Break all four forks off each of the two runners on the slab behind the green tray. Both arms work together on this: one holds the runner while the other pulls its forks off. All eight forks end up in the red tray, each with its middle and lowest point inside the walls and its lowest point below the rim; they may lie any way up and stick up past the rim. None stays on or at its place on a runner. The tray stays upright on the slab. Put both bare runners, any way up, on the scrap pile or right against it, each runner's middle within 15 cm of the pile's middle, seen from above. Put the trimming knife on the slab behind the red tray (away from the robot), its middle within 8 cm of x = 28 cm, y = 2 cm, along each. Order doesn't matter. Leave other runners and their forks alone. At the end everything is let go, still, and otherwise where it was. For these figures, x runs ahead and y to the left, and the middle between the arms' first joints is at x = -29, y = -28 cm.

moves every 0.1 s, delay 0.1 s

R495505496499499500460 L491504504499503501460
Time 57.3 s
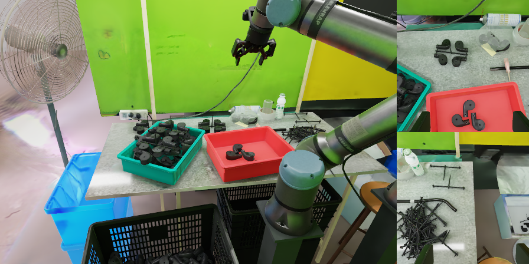C530 R694561500494588548599499513088 L551560480493587548599501513087

R490509492499498500460 L482508509498507501460
R483515486498497500460 L470513515497511502460
R481517484497497500460 L465514518497513503465
R476522481496496500472 L456518522496517504480
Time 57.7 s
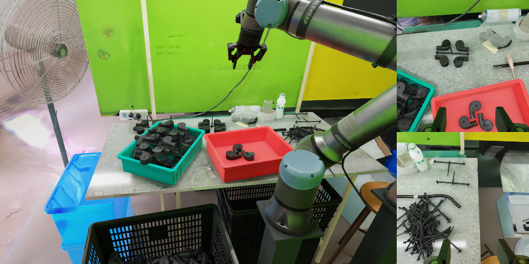C530 R690564497493589546599499516050 L544563484496589546600503503050

R473525479496495500478 L451520525496519504490
R468529475496494501493 L444523528495521505500
R466530473495494501500 L442524529495522505500
R465532471494494500500 L440526529494523505500
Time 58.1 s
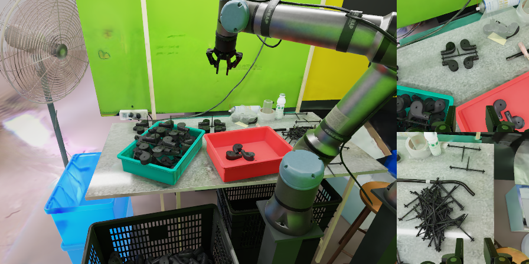C530 R679574489490591541598501522025 L525571494501591541597509478035

R464533471494494500500 L441526529494522505500
R464534471495494500500 L441526529494522505500
R463533471495494501500 L440525530495522505500
R463533470495493500500 L441526530495523505500
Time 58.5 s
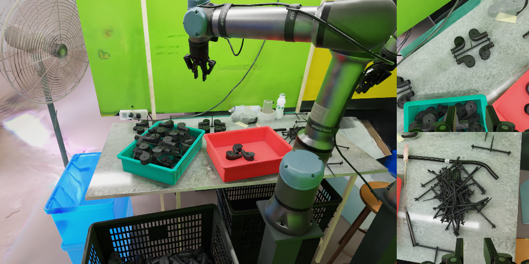C530 R666586478487593533596503529025 L503580505506594533586512451035

R463533470495493500500 L441526529494523505500
R463533470495493500500 L441526529494523505500
R463533471494494501500 L441526529494523505500
R464535472494494501500 L442527529495522505500
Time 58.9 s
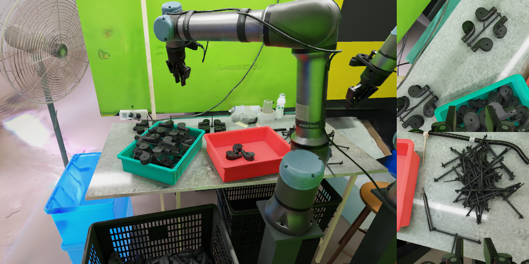C530 R652598467484595526593506537025 L481590516508597524567513427035

R464537473494494501500 L442528529494522505500
R467538476495493500500 L444532529494523505500
R469539479495494500500 L446535529494524505500
R475539484495494500500 L450542528494524505500
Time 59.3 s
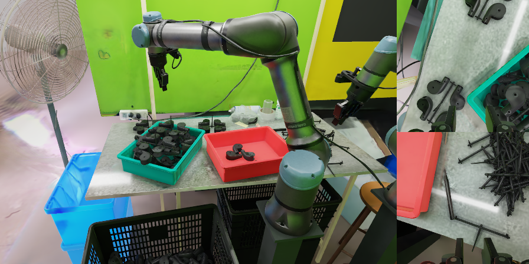C530 R639612458481597517589510544025 L460600526507599515542510410035

R478537488495495500500 L453547527494524505500
R484533492496495500500 L461550523494522505500
R486529494497496500500 L467549521494521504500
R491524497498497500500 L476545517495518504500
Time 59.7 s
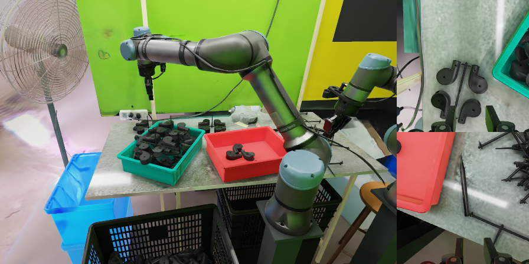C530 R631625454480597511586512549025 L444617536504600506513505401035

R492520498498498500500 L480541515496516503500
R497511499 L486532511497511503500
R498505499 L488526509498509502500
L494514505499505501500
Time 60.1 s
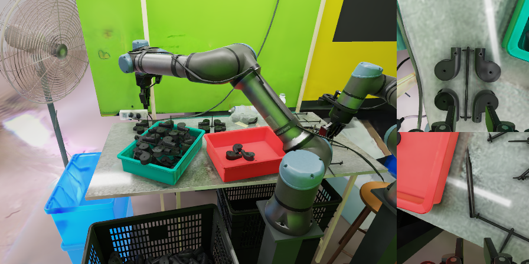C530 R629631453479598508585514551025 L436631541501600500495500400035

L498506502
hold
hold
hold
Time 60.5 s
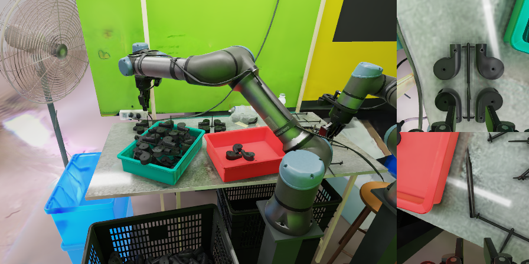C530 R629631453479598508585514551025 L435633542500600500492500400035

hold
R498506504502499502500 L501507500
R496513508505498503500 L502514500
R492522514508497505500 L502523500
R490527517510497507500 L502527500
R488534517509497506500 L502533499
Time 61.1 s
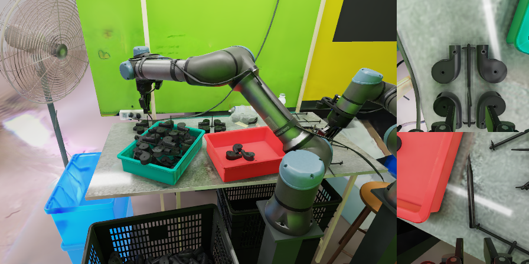C530 R627636457474596514583514554025 L436638542500600500491500400035

R488538516506498504500 L502536499
R488537511503499501500 L501534500
R490533509 L500530500
R492524505 L500523500
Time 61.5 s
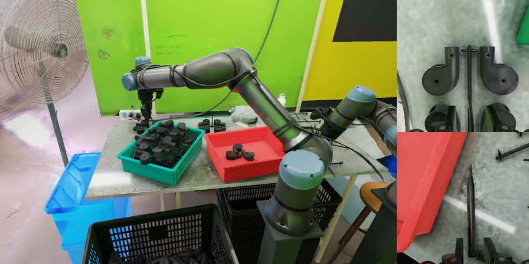C530 R622650462469593520581514557025 L436650541500600500491500400035

R494520505 L500520500
R497510502 L500511500
R499504501 L500506500
hold
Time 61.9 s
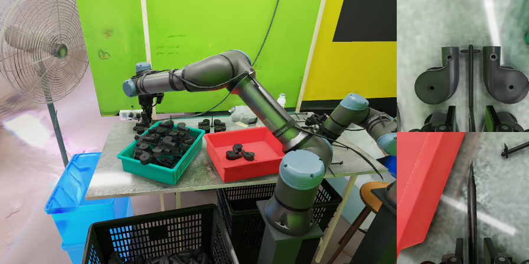C530 R620656463470593521581514557025 L436656542500600500491500400035

hold
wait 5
R499504502500499500500 L500506499
R498508504 L500512499
R497511504 L500510499
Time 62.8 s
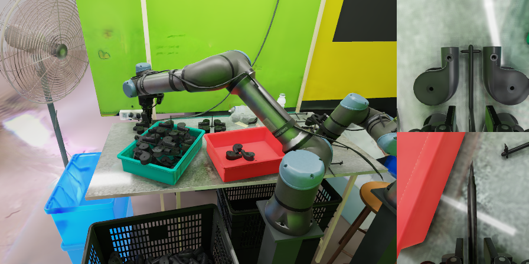C530 R620657463470593521581514557025 L436657541500600500491500400035

R496510503 L499505499
R497508502
R498506502
R499503501
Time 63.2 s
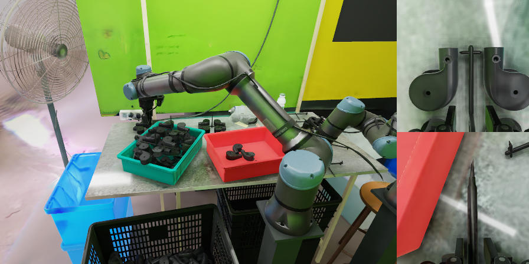C530 R619660464470593520581514558025 L437659541500600500491500400035

R499502501
hold
hold
hold
